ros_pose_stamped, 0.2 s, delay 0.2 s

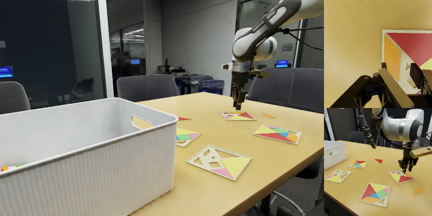R 649 -197 38, 4 -2 -100, -84 54 -5, 41. Camera 26 535 273, 86 -45 -26, -47 -88 -2
pose: {position: {x: 0.6493, y: -0.1973, z: 0.0382}, orientation: {x: -0.479, y: 0.878, z: -0.020, w: 0.014}}
gripper: {position: 0.0414}

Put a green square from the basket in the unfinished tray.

pose: {position: {x: 0.6529, y: -0.1994, z: 0.0614}, orientation: {x: -0.482, y: 0.876, z: 0.002, w: 0.000}}
gripper: {position: 0.0740}
